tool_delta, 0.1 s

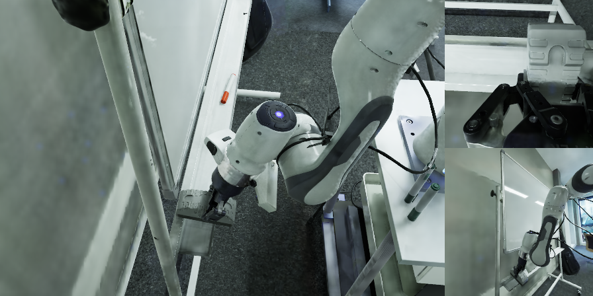R -34 782 489, -38 92 4, -10 0 -99, 53. Camera 846, 0 76 65, 100 0 0

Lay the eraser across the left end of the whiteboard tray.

R501500512500500500461
